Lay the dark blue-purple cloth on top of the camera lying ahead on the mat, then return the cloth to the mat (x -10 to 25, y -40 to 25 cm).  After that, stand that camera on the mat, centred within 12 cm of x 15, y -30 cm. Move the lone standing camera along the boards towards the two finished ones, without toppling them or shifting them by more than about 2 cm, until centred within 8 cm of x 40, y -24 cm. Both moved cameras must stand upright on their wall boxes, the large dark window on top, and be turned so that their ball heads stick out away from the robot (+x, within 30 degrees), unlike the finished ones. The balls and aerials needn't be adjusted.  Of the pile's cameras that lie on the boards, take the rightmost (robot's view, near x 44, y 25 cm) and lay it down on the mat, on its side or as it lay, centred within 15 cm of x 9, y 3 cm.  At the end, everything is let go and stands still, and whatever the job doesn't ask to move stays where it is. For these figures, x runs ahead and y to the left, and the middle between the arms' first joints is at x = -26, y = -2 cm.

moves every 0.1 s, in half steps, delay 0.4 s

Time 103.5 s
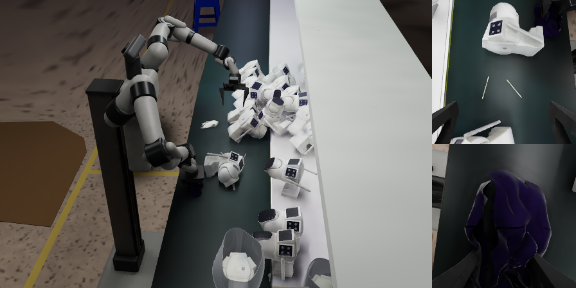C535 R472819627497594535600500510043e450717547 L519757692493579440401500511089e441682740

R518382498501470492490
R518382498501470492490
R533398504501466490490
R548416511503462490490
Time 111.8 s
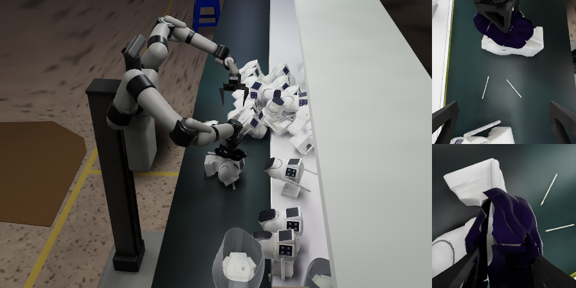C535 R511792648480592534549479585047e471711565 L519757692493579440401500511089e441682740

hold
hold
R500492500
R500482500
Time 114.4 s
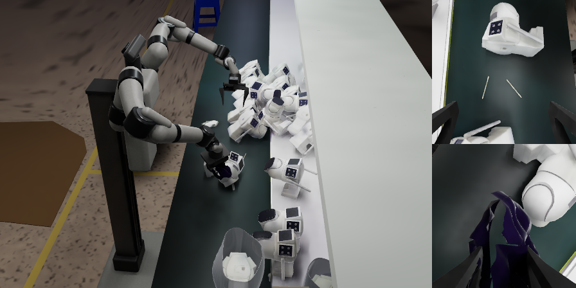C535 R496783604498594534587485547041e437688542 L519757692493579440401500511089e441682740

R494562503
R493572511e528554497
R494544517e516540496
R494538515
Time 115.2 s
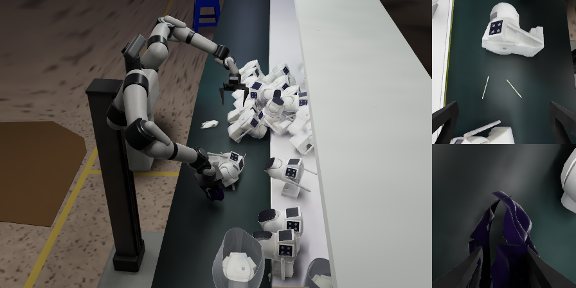C535 R492803599499594535591486539041e439698541 L519757692493579440401500511089e441682740

R493518513
R491518509
R493514511
R495510511
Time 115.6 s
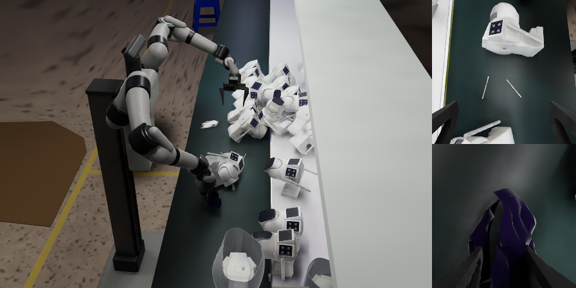C535 R491811599499594535591486539041e441702541 L519757692493579440401500511089e441682740

R493506513
R493504513
R495506513
R493508513
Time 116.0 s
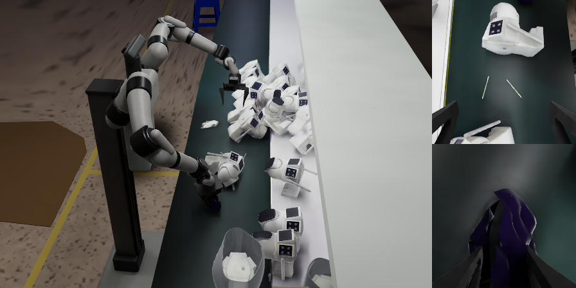C535 R491814598499594535591487539041e442705541 L519757692493579440401500511089e441682740

R493506513
R496500515
R498498514
R498496514
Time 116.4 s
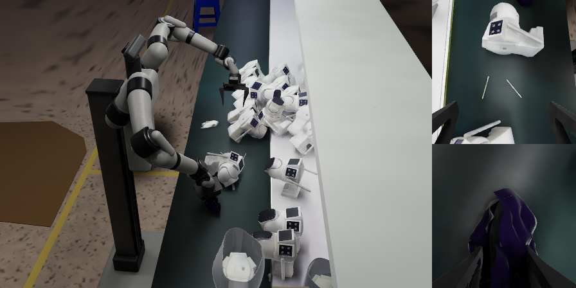C535 R490816598499594534591486539041e442706541 L519757692493579440401500511089e441682740

R498496514
R498496514
R497498512
R497498508
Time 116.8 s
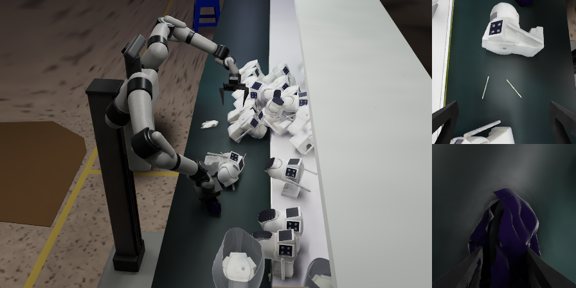C535 R490817598499594535591486539041e442706541 L519757692493579440401500511089e441682740

R499498506
hold
hold
R498500502500500502540
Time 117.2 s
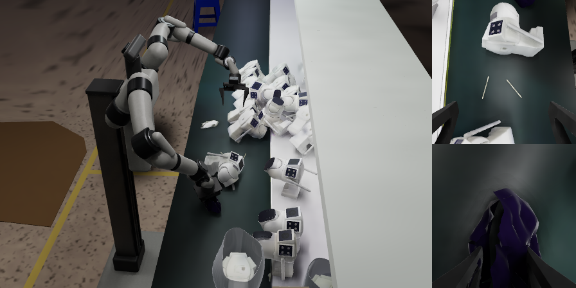C535 R490817599499593536591486539041e443706541 L519757692493579440401500511089e441682740

R500498502500500502540
R498500500500500502536
R498500498500502500516
hold
hold
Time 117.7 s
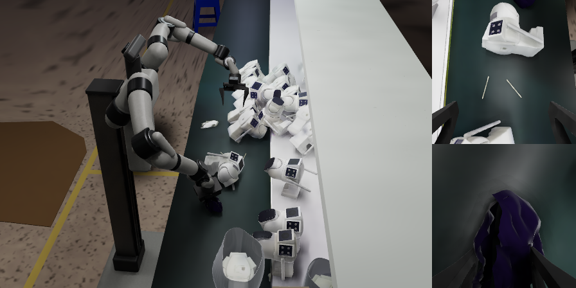C535 R490817599499593536591486540069e443706541 L519757692493579440401500511089e441682740

hold
hold
R500496498 L501504494502500500500
R502492498 L502508486506502501500
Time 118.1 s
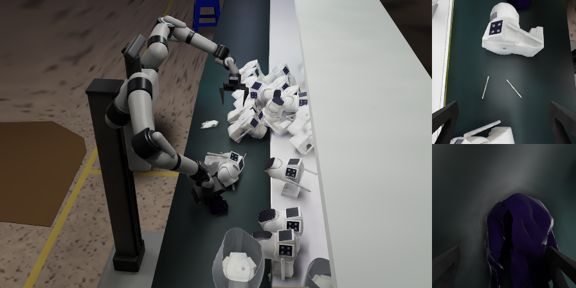C535 R490817599499593536591486540084e443706541 L519757692493579440401500511089e441682740

R501482492 L506522463513504507494
R500474486 L508530447517506510494
R500464482 L511538420524510513489
R496458480 L514544410532512517493
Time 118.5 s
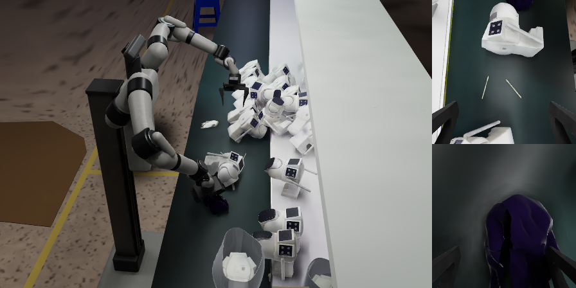C535 R490816600499593536591485540084e442706541 L519758691492580441401498511089e443683740

R497454476500504504500 L512548394532514518489
R501456470499510506500 L512550390532514518492
R508466449493530511500 L514552396532512518488
R516474430489548513500 L509554398532512518492
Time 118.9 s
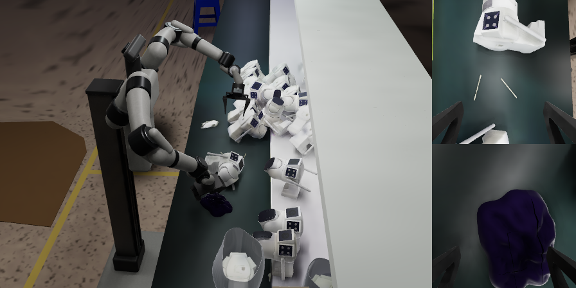C535 R491809597500593536590484540084e439701540 L521768679481589458402485512076e455690736

R518482426487550513500 L508540413526510515492
R517484434489546513500 L508530425521508512500
R509488459493532511500 L509518455515504506500
R507492471495522507500 L505512471509504505500
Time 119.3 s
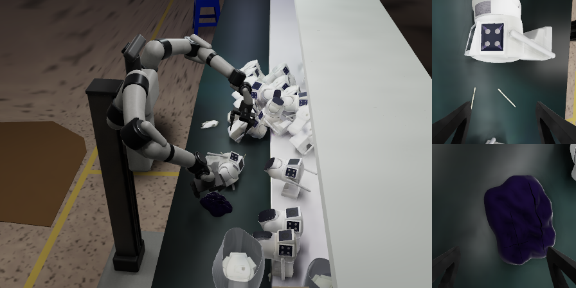C535 R492803587500595532597492523084e435695540 L524779660467592482406469513060e474701724

R502496486498512504500 L501504488504502504500e511486473
R501498492 Le504484485
R500498496 L506496499
L508496497
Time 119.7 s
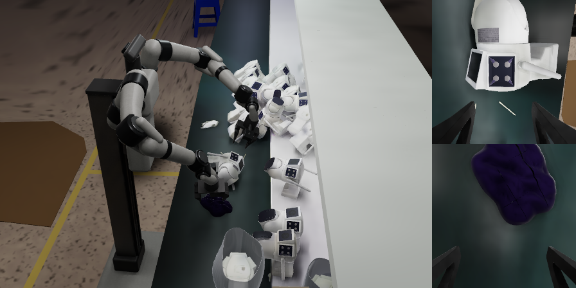C535 R494801578501597525600499500084e433693539 L524784649460591492409461514056e484706710

L506498497
R500498496 L506498499
L504498500
hold
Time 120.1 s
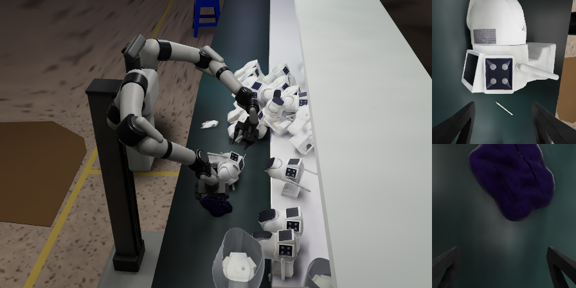C535 R495801578501597525600499499084e433693539 L524785649458591494410459513056e485705708

hold
hold
hold
L500504500
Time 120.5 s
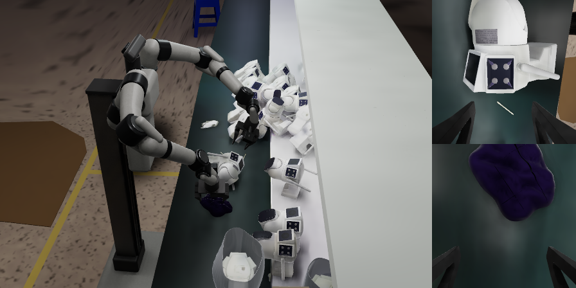C535 R494800578501597525600500498084e433692539 L524784649459591494409460513056e485704708

L498508500
L492520499
L488530499
L482542500e500510498
L480544500500502500500e500510498
L480538500
L484530498
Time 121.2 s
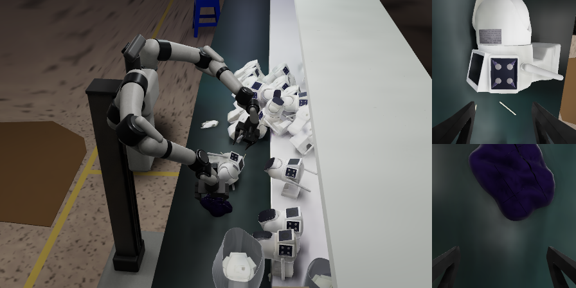C535 R494800577501597525600500498084e432692539 L525786649461592493408462512056e485705708

L484526498
L482524500
L486518500
L488512499
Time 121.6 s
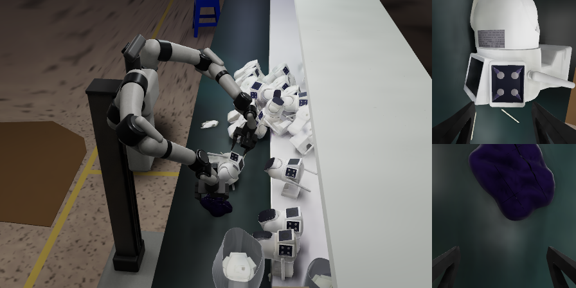C535 R494800577501597525600500498084e432692539 L523793649462592494408463513056e485707707

L490510499
L490510499
L490510499
L490508499
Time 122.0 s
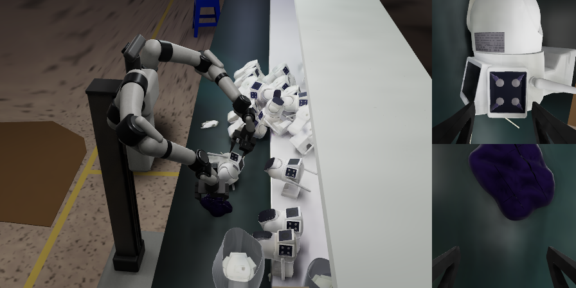C535 R494800577501597525600500498084e432692539 L521796649461592493408462513056e485709707

L492506501
L492506501
L492506501
L492506501
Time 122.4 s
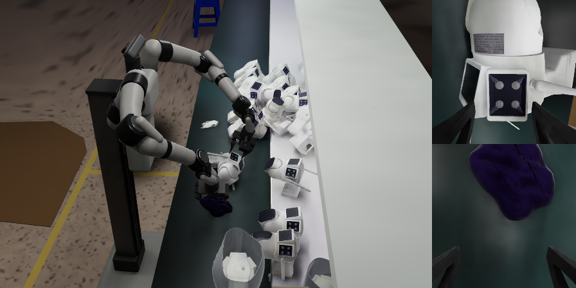C535 R494800577501597525600500498084e432692539 L521796649461592493408462513056e485709707

L494504501
L494504501
L494504501
L494504501
L494504501
L494504501
L496504500
L494504501
L496504500
L496504500
L496504500
L496502500
L496502500
L496504500498500502460
L496502500498500502460
L498500500500500502460
L498500500500500502460
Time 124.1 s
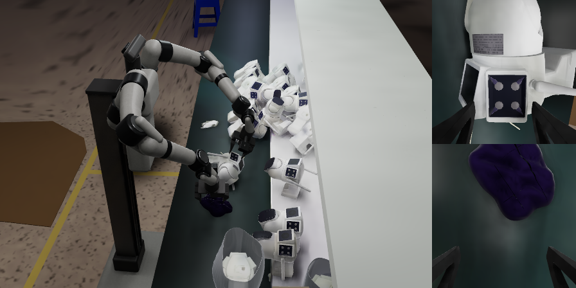C535 R494800577501597525600500498084e432692539 L521797649462592494408463513056e485710707

L500500502500500500460
L498500500500500500460
hold
hold
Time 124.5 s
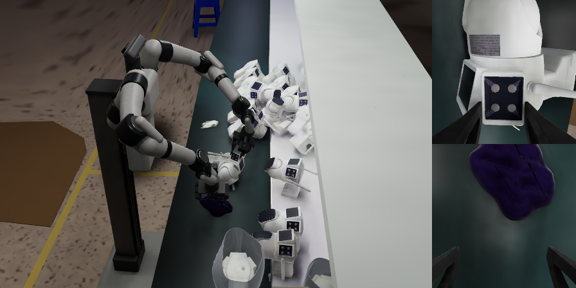C535 R494800577501597525600500498084e432692539 L520797649461592494408462513041e485709708

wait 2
L500488500
L500474500
L501454494495504492490
L509436489492506483490
L522434479486510461490
L529440475480512446490
R502496500 L521446473476514446490
R506492499498502500500 L521450475476516446490
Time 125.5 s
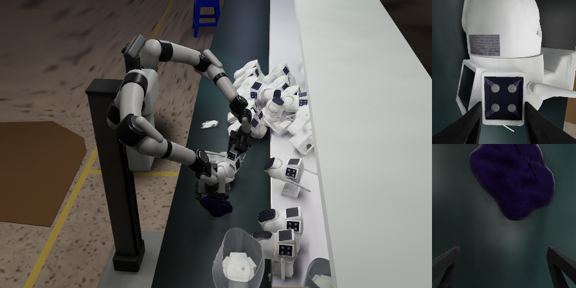C535 R494800577501597525600500498084e432692539 L515793648461592493409463518041e483707711

R514480498496508500500 L522456477478516446490
R518472500494510501500 L524460477478516446490
R527458505494512501500 L525464475478516446490
R531452509492516503500 L525468475478514446490
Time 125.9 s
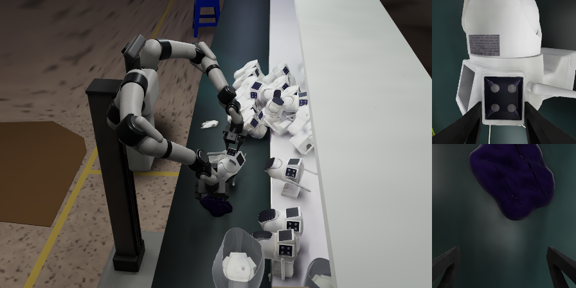C535 R495800577501597525600500497084e432692539 L516785642493598480405499531041e477703719

R539446508492516501494 L525474475478514448490
R540444512492516501494 L525478475478516450490
R537444510490518503494 L527482475478516450490
R536444512490516503500 L527482473478514448490
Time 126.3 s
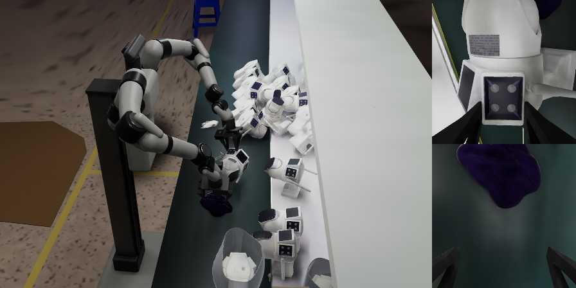C535 R500793573502598518599501484084e433689540 L517782637521591465415535539041e471703726

R538444512490516503500 L525484473478514452490
R537444506490518503500 L526484477481514454490
R539448504490516503495 L526488479484510462490
R536450500490516503495 L522494479486508469490
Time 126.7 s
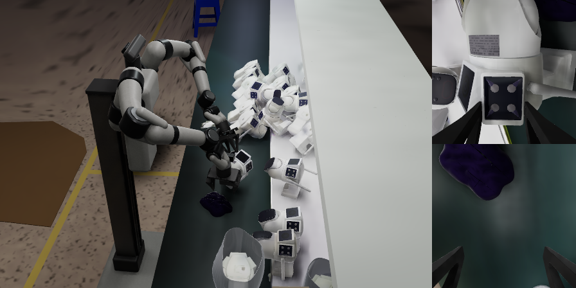C535 R508781573503599510596501471077e437686542 L518783632542575449435564540041e468707728

R529460505492514503500 L518500482492506481490
R525466507494510501500 L519504488494504487490
R515480506496506502500 L521496490497502488490
R509488505498504502500 L519494492497502490490
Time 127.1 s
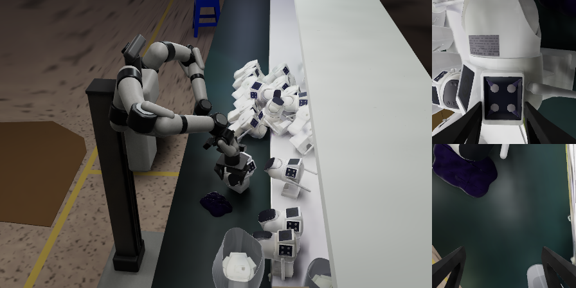C535 R515770573501600503591500458072e442684545 L519786630553560439452580537041e468712728

R502496504 L517496492499502494490
R500500504 L515498494
R500500500 L500500500500500500490
L500500500
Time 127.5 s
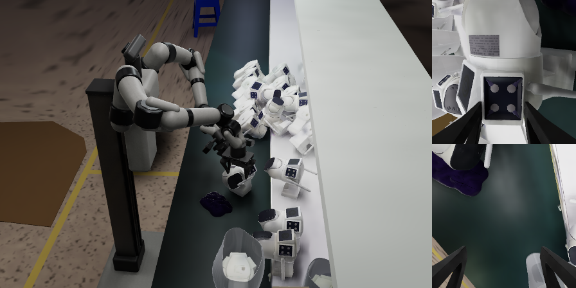C535 R519765573500600500588499453072e445683547 L520788629554556437456582536041e469715727

L500490498
L502490500
L504490500
L508490499
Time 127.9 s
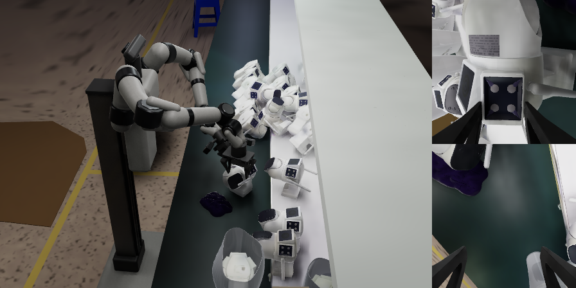C535 R519765573500600500588500452072e445682547 L520788629554556437456583536041e469716727

L506492499
L506488499
L506486499
L506484499
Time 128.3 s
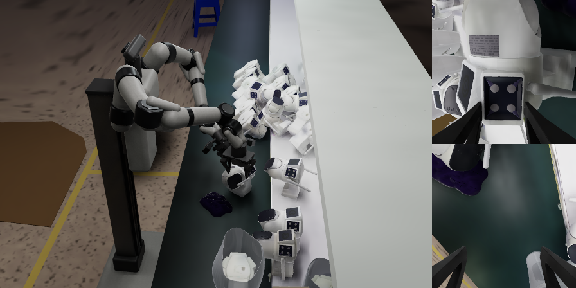C535 R519765573500600500588500452072e445682547 L519788629553556437455582536041e469715727

L508482499
L510482499
L512484497
L512484497497500494490
L510484497497500494490
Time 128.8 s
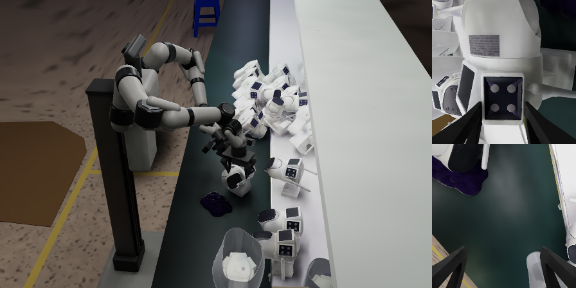C535 R519765573500600500588500452072e445682547 L519788629552558437454581536041e469715728

L510486497
L512486497
L508488497
L508490497
L506490497
L506492497
L506492497
L504494498
L504496500
L504496500
hold
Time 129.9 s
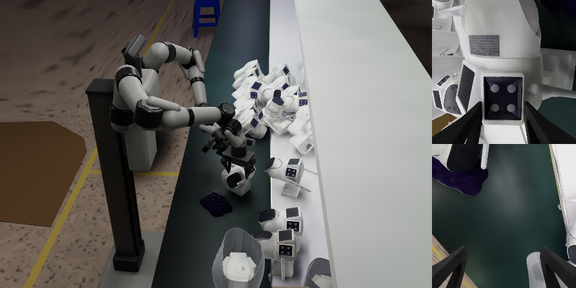C535 R519765573500600500588500452072e446682547 L519787629553558437454581536041e468714728

hold
hold
hold
L506502497500500498490
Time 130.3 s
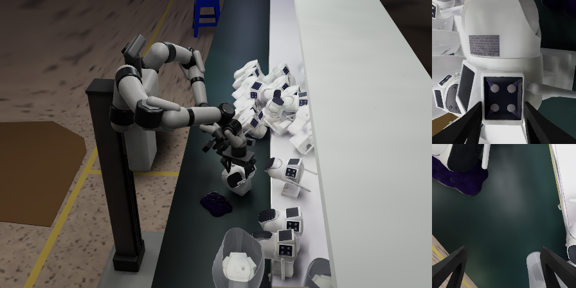C535 R519765573500600500588500452072e446682547 L519787629553557437455582536041e469714728

L509504495500500496490
L511508495
L504512496500500498490
L502512496
L500512498
L500512500
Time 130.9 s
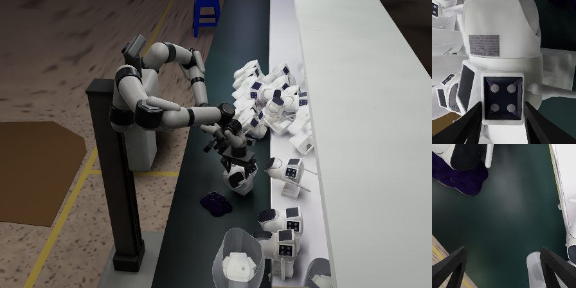C535 R519765573500600500588500452072e446682547 L521787629554556437457583536041e469715727

L500510500
L500508498
L500506498
L500506500e494514505
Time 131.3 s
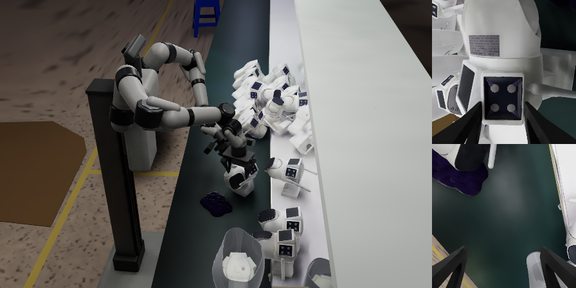C535 R519765573500600500588500452072e446682547 L521788628555555437457583536041e469716727

L500506500e494514505
L494508501
L492510501
L496506500
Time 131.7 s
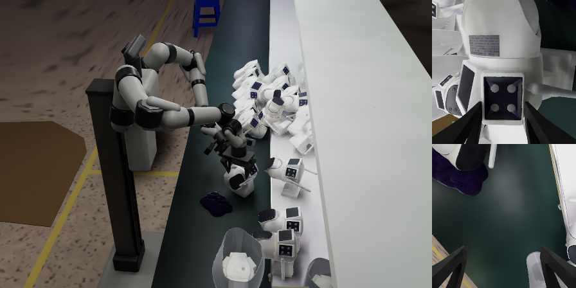C535 R519765573500600500588500452072e446682547 L522788628555555437458584535041e469717727

L496506502
L498504500
hold
hold
